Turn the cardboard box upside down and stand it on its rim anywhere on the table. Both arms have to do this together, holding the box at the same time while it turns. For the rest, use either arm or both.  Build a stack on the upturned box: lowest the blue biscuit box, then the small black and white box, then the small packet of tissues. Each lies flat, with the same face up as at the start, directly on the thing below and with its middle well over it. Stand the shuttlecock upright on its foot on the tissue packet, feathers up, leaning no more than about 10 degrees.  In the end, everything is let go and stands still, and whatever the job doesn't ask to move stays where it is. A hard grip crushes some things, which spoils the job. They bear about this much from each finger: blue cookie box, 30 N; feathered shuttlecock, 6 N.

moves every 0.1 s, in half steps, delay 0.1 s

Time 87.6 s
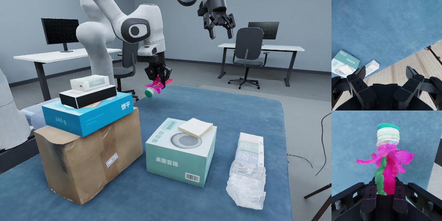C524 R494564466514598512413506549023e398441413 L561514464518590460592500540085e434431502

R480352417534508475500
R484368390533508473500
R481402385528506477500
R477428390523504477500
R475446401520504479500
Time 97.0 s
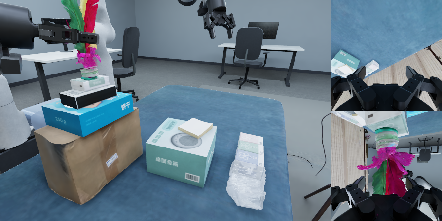C524 R460507366583515553446499584085e313445380 L561514464518590460592500540085e434431502

hold
hold
hold
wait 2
R476492485
R453484469
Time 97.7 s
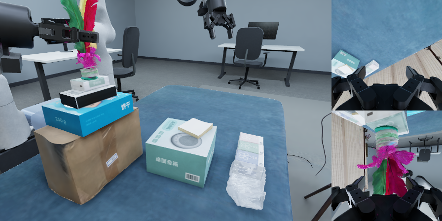C524 R460506366583515553446500584085e313445380 L561514464518590460592500540085e434431502

R428478454
R419474448
R423474453
R447482471
R458484480e490508546
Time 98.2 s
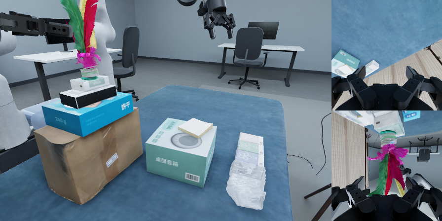C524 R449503358584514553446501584085e307449388 L561514464518590460592500540085e434431502

R466486485e497502538
R466488485
R469488482
R473488482
R476488482
